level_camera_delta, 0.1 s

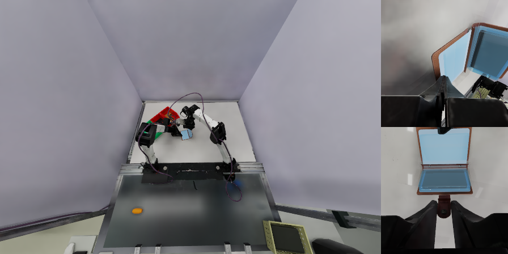R 0 839 494, -26 96 -9, -24 3 97, 20. L -90 942 474, 74 65 17, 63 -76 15, 0. Camera 954, 0 86 51, 100 0 0

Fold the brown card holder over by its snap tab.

R475488498500498511497 L497505499498498503501
